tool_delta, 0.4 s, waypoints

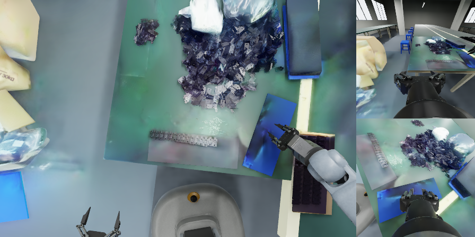R 375 1012 18, -21 90 39, 60 -19 77, 37. L -263 906 -266, 12 56 82, 99 -3 -12, 103. Camera 1080, 0 100 6, 100 0 0

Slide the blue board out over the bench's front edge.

R508653561494460462499
